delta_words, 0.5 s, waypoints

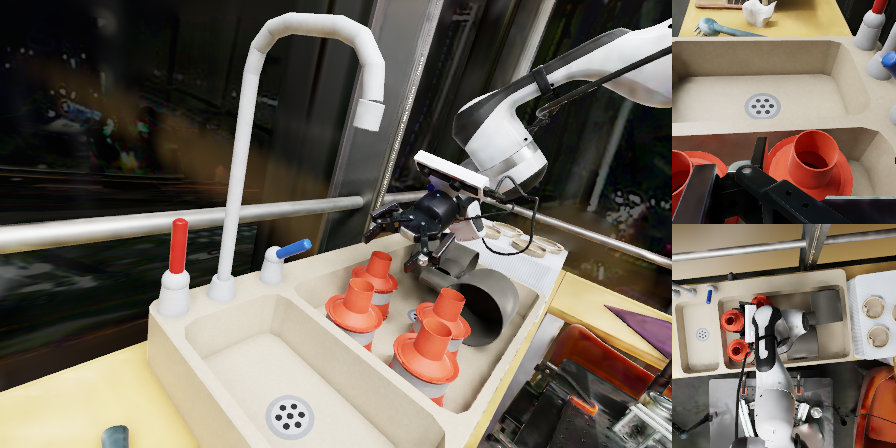R 134 219 506, -65 52 -55, -68 -7 73, 91. Camera 428, 8 34 94, 97 -23 0

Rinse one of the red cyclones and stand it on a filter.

R right 9 down 17 away 12 tipnear 4 ccw 1 tipright 1 close 1
